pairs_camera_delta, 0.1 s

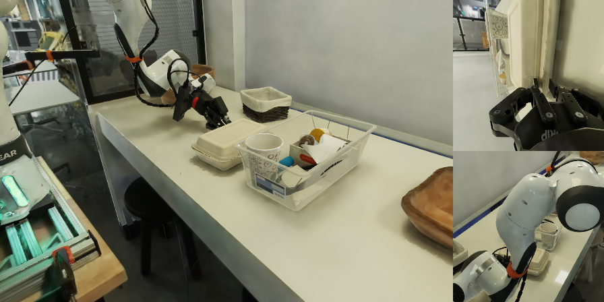R 7 -78 936, 65 65 -39, -26 67 69, 28. Camera 407, -5 -89 -46

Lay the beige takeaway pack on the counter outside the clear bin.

position x=-11 y=-11 z=+2 rotation rx=-0.2 ry=-0.1 rz=+0.1 grip=+7
